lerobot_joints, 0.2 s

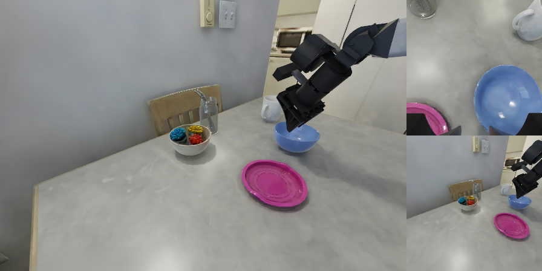R joints 0 133 123 -48 14 6, 540 -39 130, 50 -24 -83, -21 -97 15, 39. Camera 384 461 374, 66 -54 -52, -65 -76 -2
{"j1.pos": -0.2, "j2.pos": 133.4, "j3.pos": 122.7, "j4.pos": -48.0, "j5.pos": 14.0, "j6.pos": 5.6, "grip.pos": 53}

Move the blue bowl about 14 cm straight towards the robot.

{"j1.pos": -1.4, "j2.pos": 139.8, "j3.pos": 127.4, "j4.pos": -45.8, "j5.pos": 13.3, "j6.pos": 4.5, "grip.pos": 62}
